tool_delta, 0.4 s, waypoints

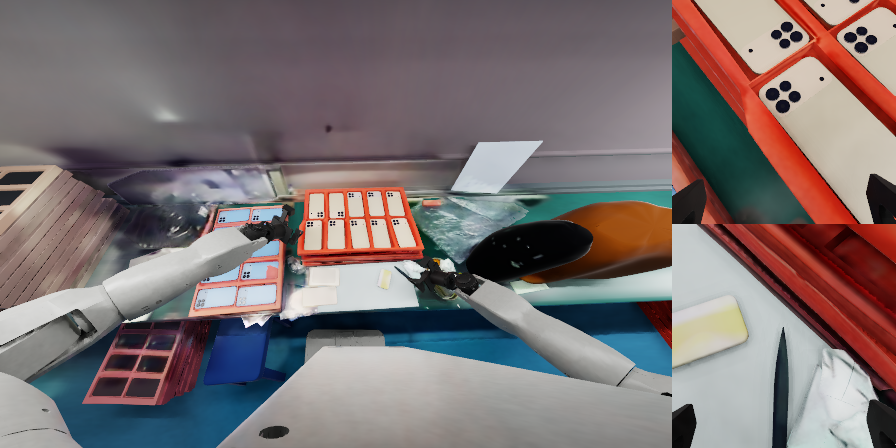R 349 827 238, -52 73 45, 65 0 76, 89. L -181 701 390, 39 74 54, 81 -1 -58, 85. Base. Head 0 60. Camera 929, 0 86 51, 100 0 0

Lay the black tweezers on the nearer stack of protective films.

R486499519498501503500 L490502488498501504501 B500500500
